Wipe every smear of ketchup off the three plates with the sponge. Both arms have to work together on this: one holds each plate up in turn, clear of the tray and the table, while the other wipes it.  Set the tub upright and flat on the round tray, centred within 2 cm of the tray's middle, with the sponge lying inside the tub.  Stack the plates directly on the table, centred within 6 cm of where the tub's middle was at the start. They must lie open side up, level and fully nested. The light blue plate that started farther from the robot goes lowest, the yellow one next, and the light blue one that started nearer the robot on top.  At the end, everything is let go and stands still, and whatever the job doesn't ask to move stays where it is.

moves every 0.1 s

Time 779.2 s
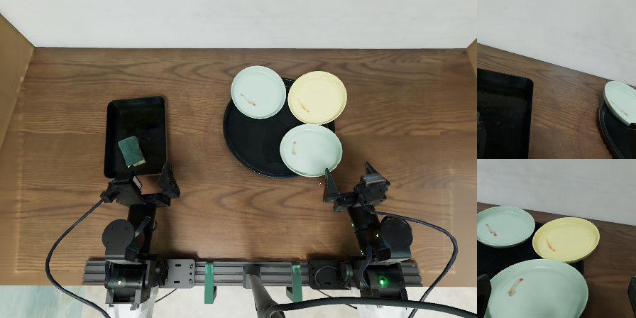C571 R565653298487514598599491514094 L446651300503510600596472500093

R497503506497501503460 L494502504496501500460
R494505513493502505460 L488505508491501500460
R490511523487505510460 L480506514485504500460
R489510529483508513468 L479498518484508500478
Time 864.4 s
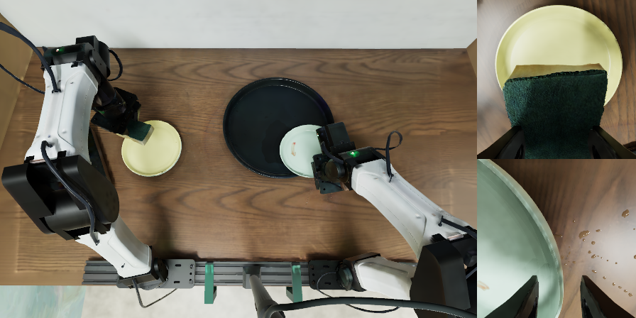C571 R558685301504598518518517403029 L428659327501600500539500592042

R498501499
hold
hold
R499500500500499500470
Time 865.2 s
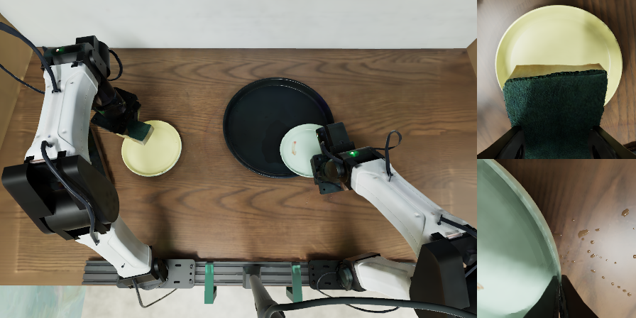C571 R558686300503598517518516403003 L428659327501600500539500592042

hold
R499493500
R499486500
R498471502
R498456506
R496459512506500502498
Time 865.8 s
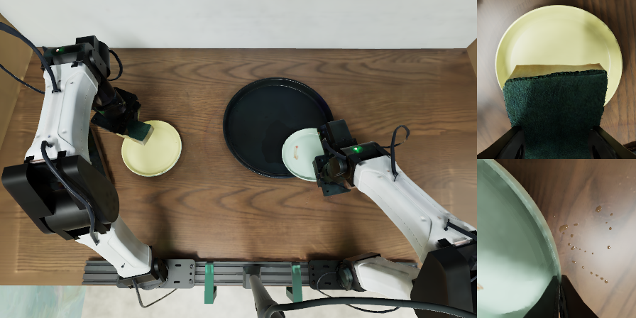C571 R559682297505599510519509402003 L428659327501600500539500592042

R482461518509495504498
R471466514507489504498
R470470511506488504498
R463478512506488504498
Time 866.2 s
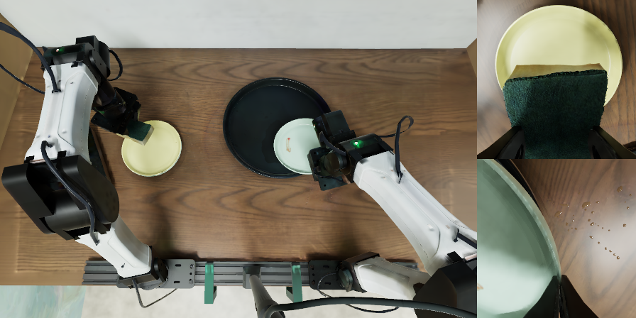C571 R552673300501599515527515405003 L428659327501600500539500592042

R459485510505488504498
R452490510504488503498
R451493510503489503498
R450493512504490504498
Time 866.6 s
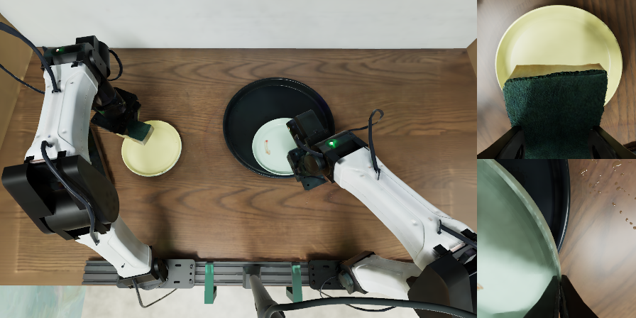C571 R541673300498599515540515410003 L428659327501600500539500592042

R450492513505490505498
R450492513505490505498 L503500496
R449493512504490505498 L506500492
R448493511504490505498 L509500487
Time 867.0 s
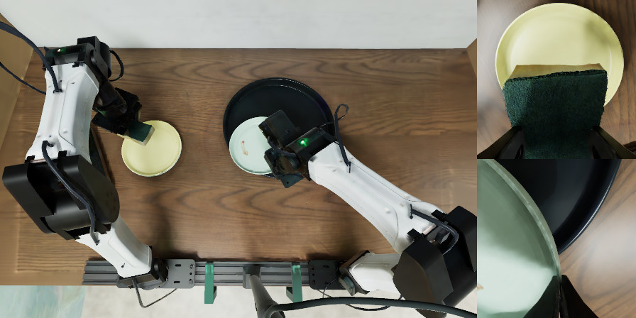C571 R525674303493598516553517417003 L429660326501600498540501592042

R448493511504490505498 L510499483
R447492511504490505498 L510494484
R447492511504489505498 L509491486504499501490
R446492510504489505498 L506491489504499501490
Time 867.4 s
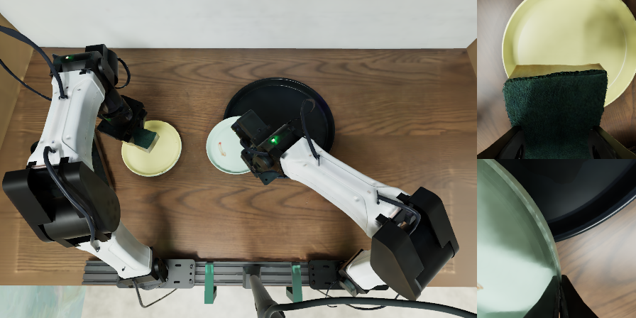C571 R510675305489598516562519424003 L432661322501600497541503591042

R447493509504488505498 L503493493503499501490
R446493509504487505498 L501495495
R446493509503487505498 L501496496
R446493508503487505498 L501495496
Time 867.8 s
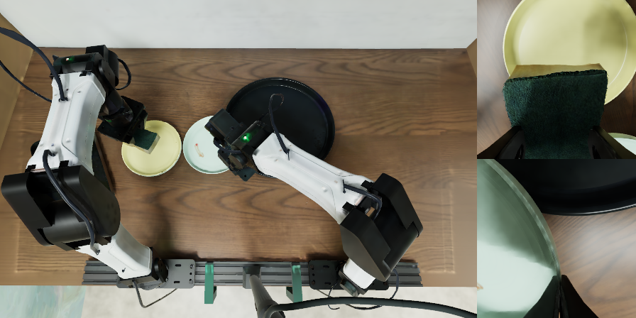C571 R495676307484597516570522432003 L432660322501600497540502591042

R447493507503487505498 L501495496
R448494505502486505498 L501495496
R448494504502486504498 L500495496
R448494503502486504498 L500495496
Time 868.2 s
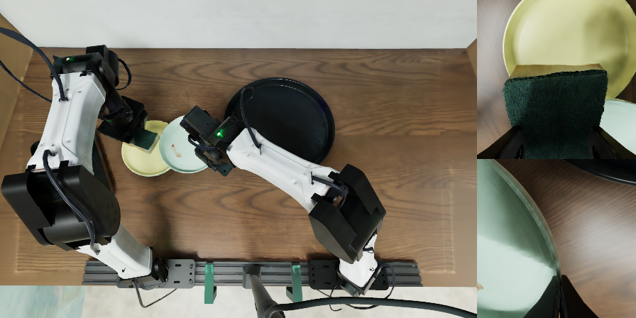C571 R480677310479597515578526442003 L433660322501600497540502591042

R449495503502486504498 L500495496
R453494502502487504498 L500495496
R459494502502489504498 L500495496
R465493501502491504498 L500495497
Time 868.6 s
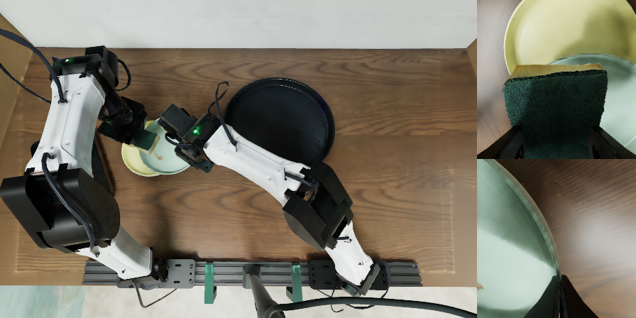C571 R468677311476596513583528452003 L433660321501600498540501592042

R471493500502492503498 L500497498
R475494499501493503498
R478494499501494503498
R480494499501495503498
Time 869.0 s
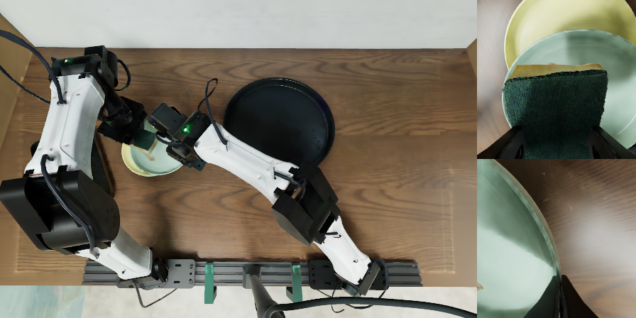C571 R463678312475596512586528457003 L433659321501600499540501592042

R481494498501496503498
R481493498501496503498
R482494497501496502498
R482494498501496502498
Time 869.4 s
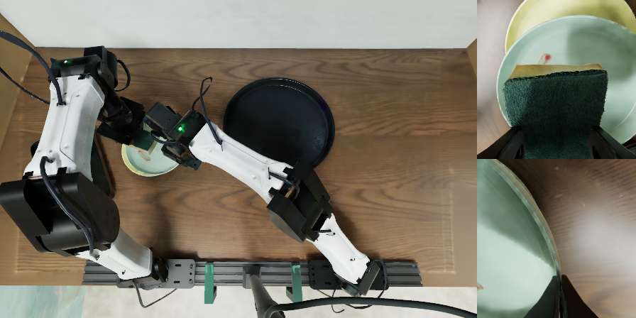C571 R460678313474596512586529458003 L433659321500600499540501592042

R485494498501496502498
R488494497501497503498
R490494497501498503498
R491494497501498503498
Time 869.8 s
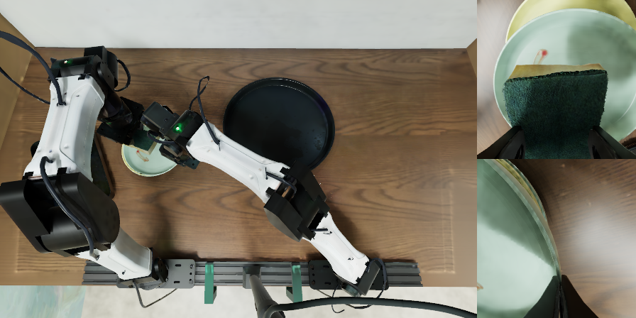C571 R459678313474596511587529460003 L433659321500600499540501592042

R491494497501498502498
R491494497501498502498
R491494497501498502498
R491494497501499503498
R491494497
R491494497
R492494497
R492494497
R492494496
R492494497
R492494497
R492494497
R492494497
R492494497
R492494497
R492494497
R492494497
R492494497
R492494497
R494495498
R496495500
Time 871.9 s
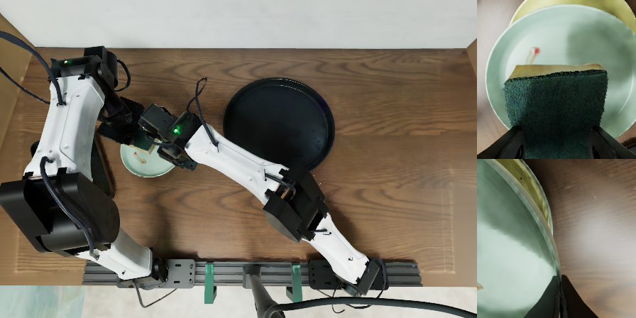C571 R457678312473596511587529461003 L433659321500600499540501592042

R497495501
R498495501
R498495501
R498495501 L500512497499500499490
R498495501 L500525494
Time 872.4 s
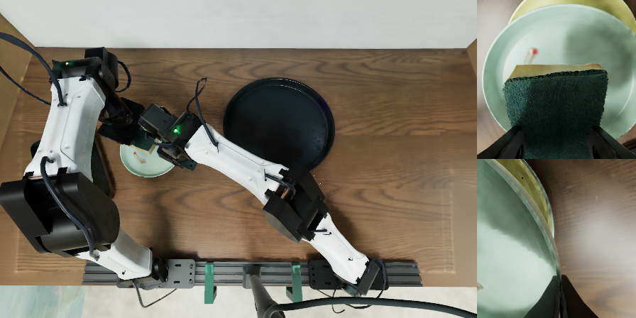C571 R457678312472595511587530462003 L433661321500600500540500592042

R498495501 L500536489498500497490
R498495501 L499539486498500496490
R498495501 L500530488498500496490
R498495501 L500523490499500497490
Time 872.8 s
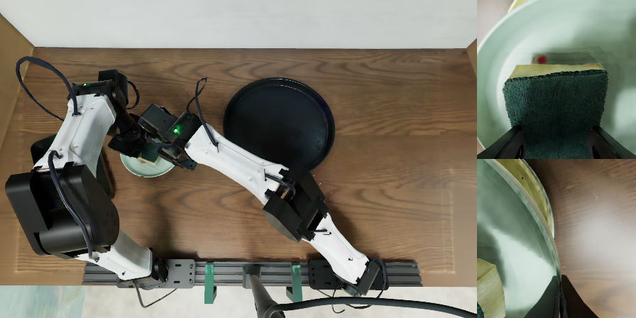C571 R457678312472595511587530462003 L433674317501600497540502592042

R498495501 L499520492
R498495501 L499521491
R498495501 L499522489499501497490
R498494501 L497519496497501497490
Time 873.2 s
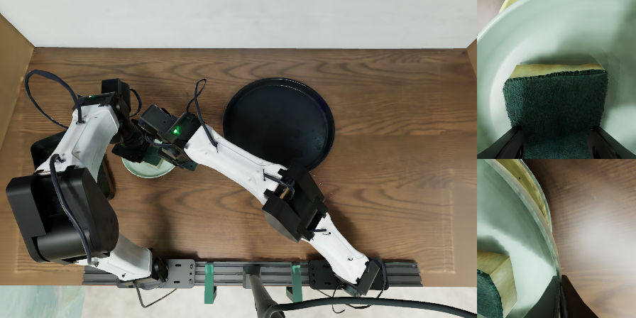C571 R457679311473596511588529462003 L433678316501600501540498592042

R497492502 L494516502496501497490
R498491502 L493513509496501497490
R498491503 L493512515496500498490
R497491501 L493511519496500499490
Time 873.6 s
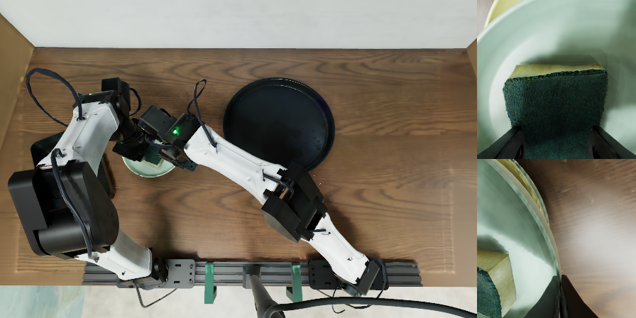C571 R458679312475596513587528460003 L433679318503600500540499592042

R496491500500498503498 L494510522497500499490
R495491499499498503498 L493511511
R495491498499497503498 L493511499
R494490498499497504498 L494511490
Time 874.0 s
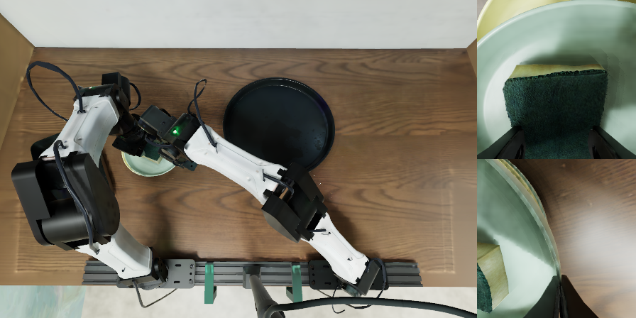C571 R458679312475596513587528460003 L433679320503600500540499592042

R494491498499497504498 L495511484
R494490499499497504498 L498510480
R495490500500498503498 L501510477496500500490
R492493503501500503498 L500497488496500499490
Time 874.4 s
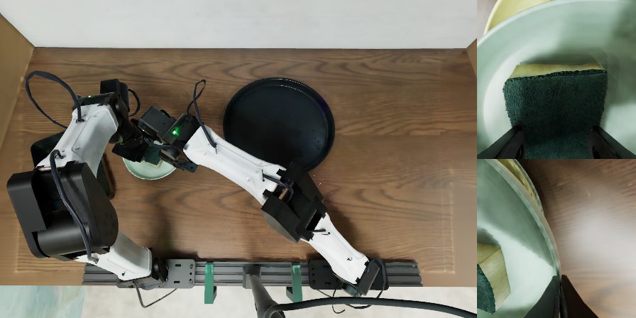C571 R458679310475596510588527461003 L433679317503600502540497592042

R489496507501503504498 L498482499495500499490
R488497508501504504498 L497479507496501499490
R489505508500506503498 L496474518
R491518505499507501498 L496476520500501500490
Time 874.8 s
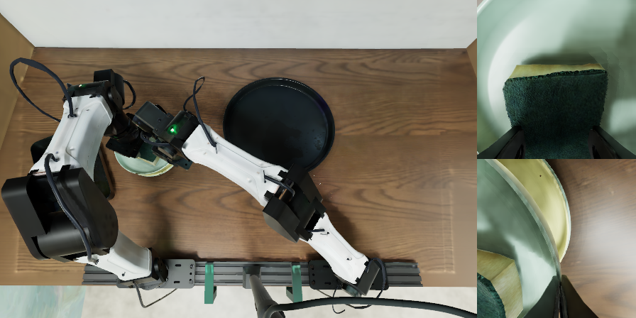C571 R453675313468594514584534459003 L432671318503600499540500592042

R494527502497507498498 L495478521
R497530499496506496498 L495482519500500501490
R499527498496505496498 L495488515
R501524498497504497498 L495492512
